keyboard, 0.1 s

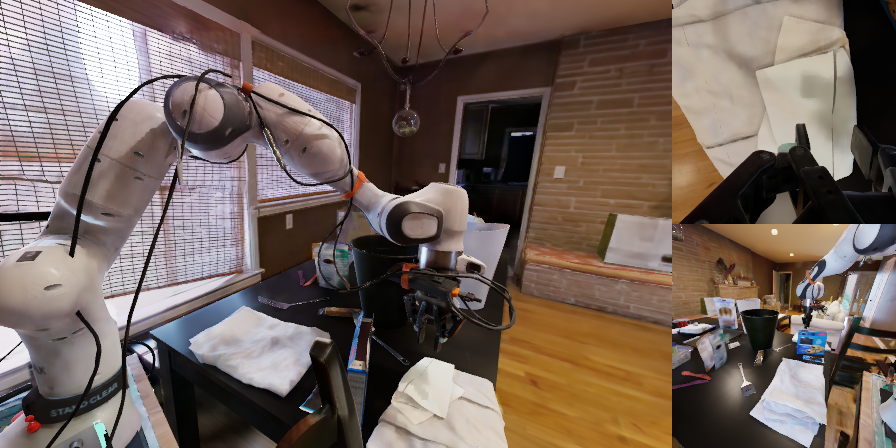R 213 383 552, -5 100 -7, -68 2 73, 38. Camera 537, 0 21 98, 100 -2 0

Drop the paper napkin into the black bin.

> d6 f4 s2
